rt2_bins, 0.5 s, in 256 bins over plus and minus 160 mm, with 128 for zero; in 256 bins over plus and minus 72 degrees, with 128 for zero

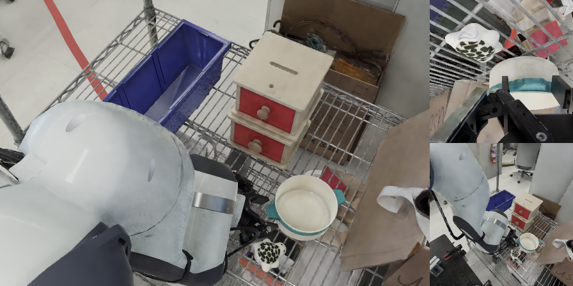R 645 -58 56, 52 -47 -71, 67 75 0, 54. Camera 281 -184 907, 44 30 -85, 57 -82 0

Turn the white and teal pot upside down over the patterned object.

0 127 128 129 128 128 128 98
